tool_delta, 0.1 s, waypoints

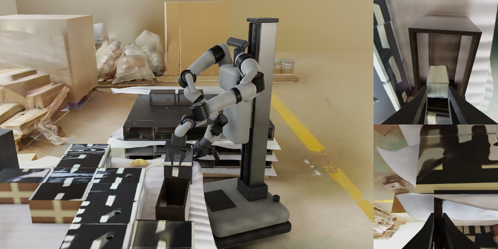R 32 812 1705, -60 80 3, -5 0 -100, 9. L -43 638 1269, -12 99 -6, 99 11 -6, 23. Camera 851, 0 34 94, 100 0 0

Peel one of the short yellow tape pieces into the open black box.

R501500500500501500491 L473506542496503501496
